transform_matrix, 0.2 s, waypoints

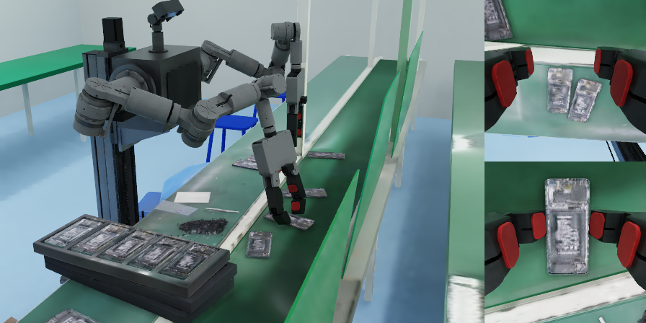R 515 -66 9, 30 -9 -95, -27 -96 0, 53. L 387 442 120, 2 1 -100, 3 -100 -1, 106. Camera 943 -1739 836, -32 88 -34, 94 34 0
right matrix: 0.913 -0.272 0.303 0.515 -0.257 -0.962 -0.089 -0.066 0.316 0.003 -0.949 0.009; gripper: 0.053
left matrix: 0.999 0.030 0.016 0.387 0.030 -0.999 0.012 0.442 0.016 -0.012 -1.000 0.120; gripper: 0.106

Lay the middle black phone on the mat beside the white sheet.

right matrix: 0.917 -0.257 0.305 0.509 -0.243 -0.966 -0.084 -0.062 0.316 0.003 -0.949 0.034; gripper: 0.043
left matrix: 0.999 0.031 0.016 0.387 0.030 -0.999 0.011 0.442 0.016 -0.011 -1.000 0.120
